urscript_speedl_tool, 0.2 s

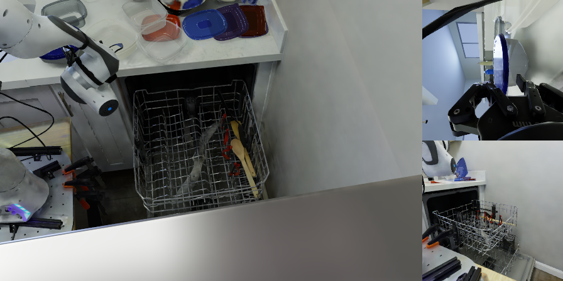R -517 824 923, -60 8 80, 5 100 -6, 52. Camera 903, 0 83 55, 100 0 0

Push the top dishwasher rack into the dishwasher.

speedl(in_tool([0.001, -0.001, 0.000, 0.01, 0.00, 0.02]), a=5)
rq_move(89)
